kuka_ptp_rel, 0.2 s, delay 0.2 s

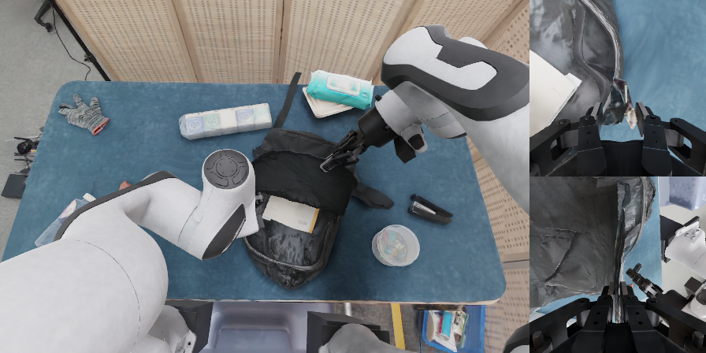R joints 0 0 -2 -130 36 101 50, 415 -127 243, -34 60 -73, -80 21 55, 5. L joints -1 -14 -32 -165 -9 154 90, 317 83 114, 6 4 -100, -36 93 1, 36. Camera 135 1 841, 36 2 -93, 9 -100 1

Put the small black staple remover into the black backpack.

R: GRIP(0.0)
L: PTP_REL {A1 1.10, A2 3.08, A3 -3.80, A4 2.04, A5 8.15, A6 0.90, A7 -7.22}
L: GRIP(0.3)
